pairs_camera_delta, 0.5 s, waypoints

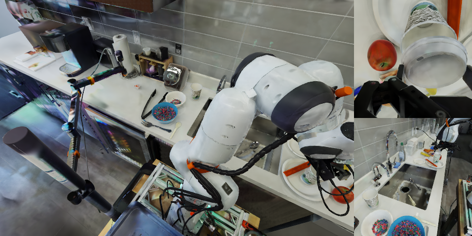R 687 223 749, 42 54 73, -16 -75 64, 82. Camera 1052, 0 -65 -76

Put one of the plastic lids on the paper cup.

position x=-1 y=+10 z=+11 rotation rx=+0.1 ry=+0.1 rz=+0.0 grip=-10
